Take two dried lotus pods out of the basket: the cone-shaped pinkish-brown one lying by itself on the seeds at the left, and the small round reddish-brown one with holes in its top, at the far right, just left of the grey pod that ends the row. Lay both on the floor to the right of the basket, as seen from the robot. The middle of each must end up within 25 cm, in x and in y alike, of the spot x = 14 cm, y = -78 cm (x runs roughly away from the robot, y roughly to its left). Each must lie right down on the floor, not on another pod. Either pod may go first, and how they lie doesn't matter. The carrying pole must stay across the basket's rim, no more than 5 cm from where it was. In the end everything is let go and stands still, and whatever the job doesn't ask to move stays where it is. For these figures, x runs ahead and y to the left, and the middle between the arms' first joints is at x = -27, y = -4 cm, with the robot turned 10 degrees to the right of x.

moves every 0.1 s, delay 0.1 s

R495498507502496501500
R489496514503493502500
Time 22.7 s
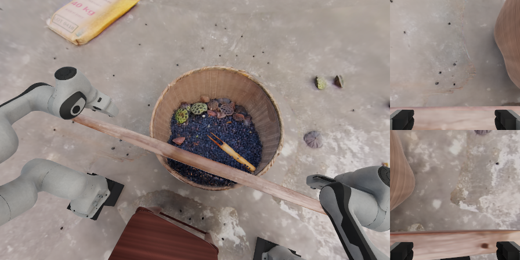C566 R633704275498600499595501467079e597616167 L388701362499600502594502467078e350616252

R481493525505487504500
R473492534507482505500
R469492541508479507500
R468493544508478507500
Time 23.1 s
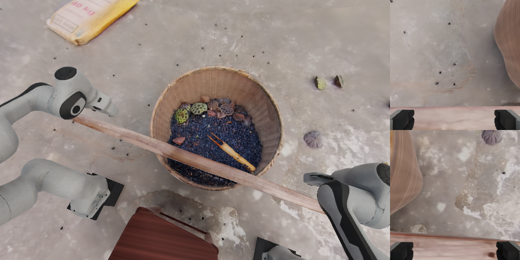C566 R627701281496600505598505480079e599616168 L388701362499600502594502467078e350616252

R474496537506481507500
R475498537506481507500
R474498538506480507500
R477499534505483506500
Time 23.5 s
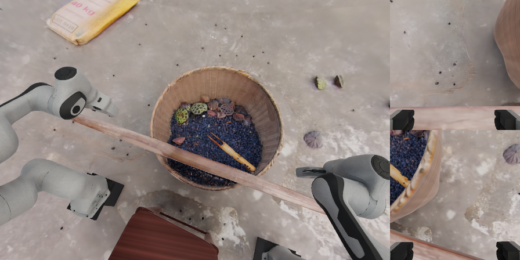C566 R618698292489599511599511502079e603613173 L388701362499600502594502467078e350616252

R474499536506482507500
R471500538506481507500
R475501534506483506500
R472502535506482506500
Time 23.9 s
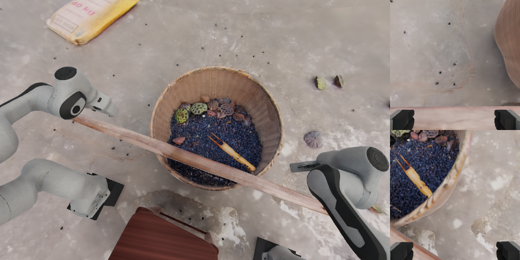C566 R610697301482597515597515520079e607612179 L388701362499600502594502467078e350616252

R470503537506481506500
R473503534505483506500
R471504535506482506500
R469506537507481506500
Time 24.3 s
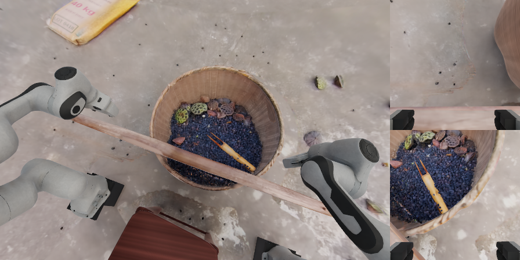C566 R603696308475595517592517535079e608611185 L388701362499600502594502467078e350616252

R472506534506483505500
R469508535506483505500
R467509536506482505500
R469509533506483505500
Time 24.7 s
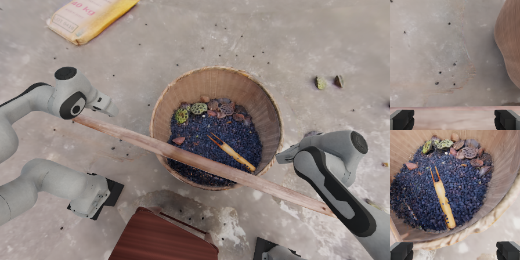C566 R594696316468593519584519551079e609610194 L388701362499600502594502467078e350616252

R467511534506482505500
R465513535507482505500
R467513533507483505500
R465516534507483505500
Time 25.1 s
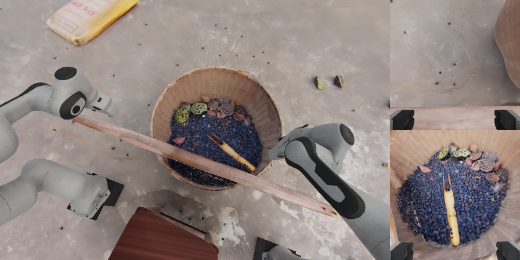C566 R584698323460590518573519566079e607610203 L388701362499600502594502467078e350616252

R463517534507482505500
R463518533507483505500
R461520533507483504500
R460522532507483504500
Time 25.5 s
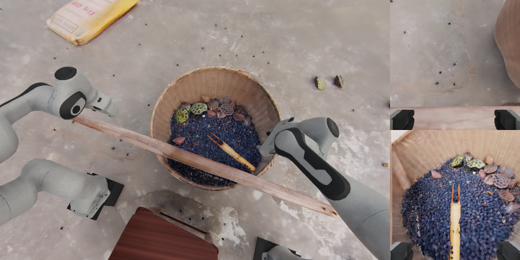C566 R572702331452586516558517580079e604611214 L388701362499600502594502467078e350616252

R458523532507483504500
R456526531507483505500
R455527530507484505500
R455529529507484504500
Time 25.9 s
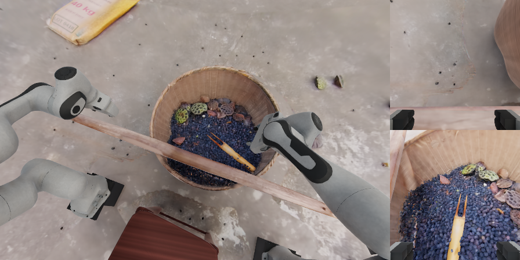C566 R561706336446583514545514588079e601614222 L388701362499600502594502467078e350616252

R465524524506488503500
R465525523506488503500
R463526522506488504500
R459528522506487504500
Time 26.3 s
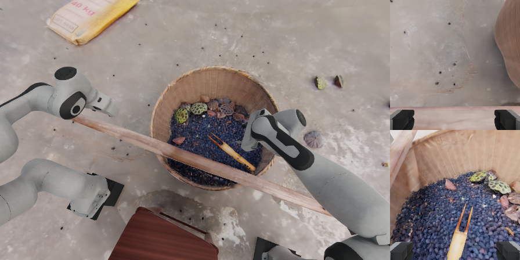C566 R551712341442581511532511594079e597618231 L388701362499600502594502467078e350616252

R466525519505490503500
R465528519505490503500
R463530519506490504500
R459532519506489504500
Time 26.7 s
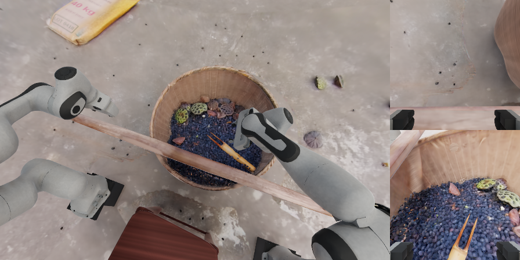C566 R541718344439579507522507597079e594622238 L388701362499600502594502467078e350616252

R466529517505492503500
R465531516505492503500
R464532516505492503500
R460535515505491504500
